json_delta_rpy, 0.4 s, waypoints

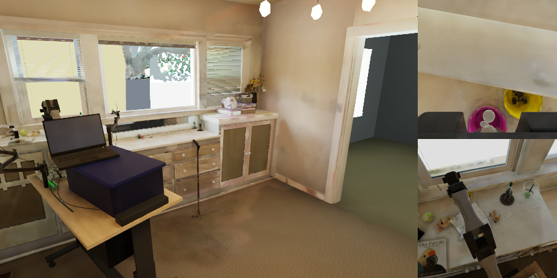R 565 -58 56, 47 -5 -88, -11 -99 0, 17. Camera -2247 705 617, 64 -72 -27, -75 -67 0

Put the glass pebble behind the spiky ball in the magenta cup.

{"arm": {"position": {"x": -3.6, "y": 0.1, "z": -13.1}, "rotation": {"roll": 0.5, "pitch": 1.2, "yaw": 0.0}, "grip": 0.13}}
